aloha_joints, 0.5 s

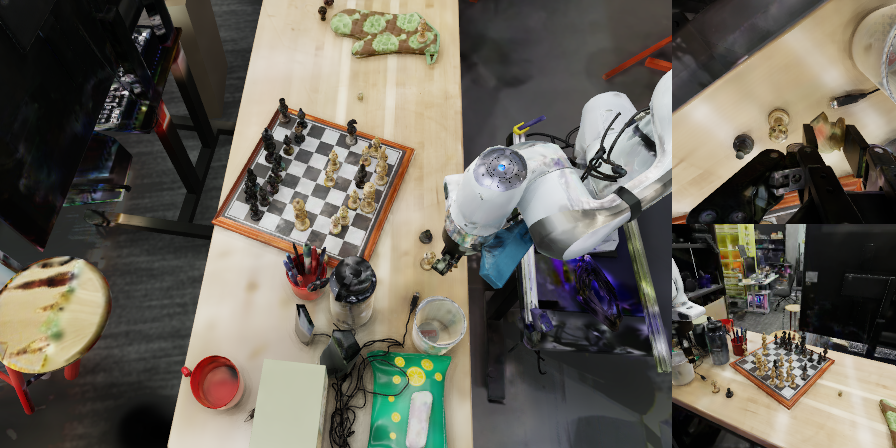R joints -1 -30 36 -143 17 118 58, 331 247 160, 3 -1 -100, 58 82 0, 26. Camera 512 661 1101, 4 -45 -89, -100 -7 -1
[-0.015, -0.529, 0.622, -2.499, 0.297, 2.056, 1.019, 0.30]

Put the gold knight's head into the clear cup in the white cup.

[-0.032, -0.370, 0.733, -2.311, 0.263, 2.023, 1.178, 0.01]
